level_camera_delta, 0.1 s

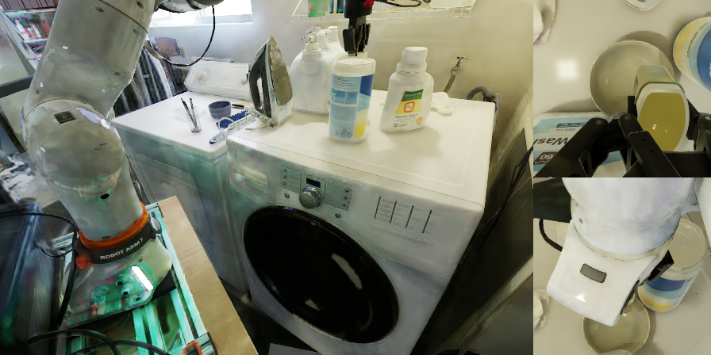R 256 171 837, 6 100 -4, -62 1 -79, 42. Camera 361, -4 56 82, 100 8 0

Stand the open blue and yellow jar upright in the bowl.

R502530517503496501460
